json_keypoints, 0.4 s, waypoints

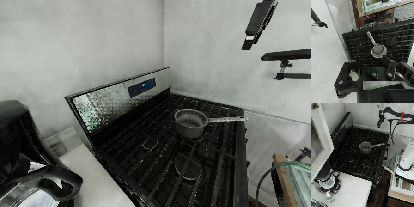R 337 -213 438, 8 -18 -98, 20 97 -16, 87. Camera 366 275 444, 53 -70 -48, -81 -59 -4
{"arm": {"points": [327.8, -191.7, 555.8, 326.5, -265.2, 446.9, 347.5, -161.8, 429.4]}}

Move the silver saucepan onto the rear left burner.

{"arm": {"points": [394.1, -229.7, 473.6, 395.9, -271.1, 353.5, 406.1, -188.3, 354.0]}}
